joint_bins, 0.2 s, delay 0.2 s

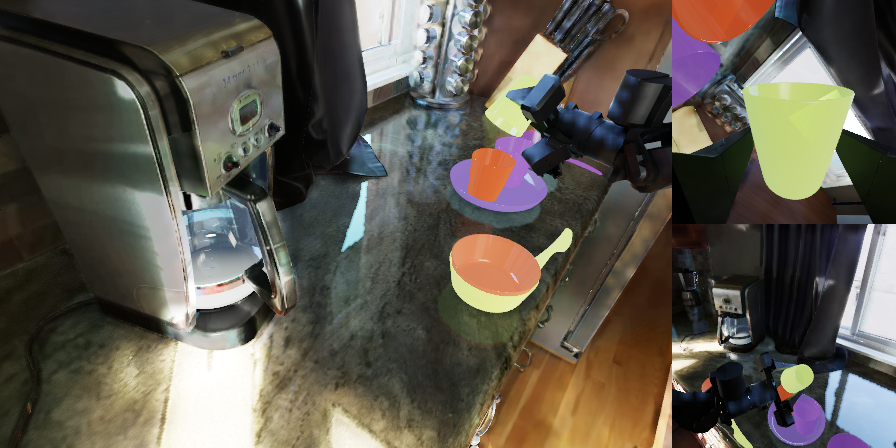R joints -28 82 36 45 -9 -139, 396 -183 176, 94 -33 0, 25 72 65, 64. Camera 188 545 427, 52 -60 -60, -75 -66 2

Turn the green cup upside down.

127 128 128 127 127 83 70
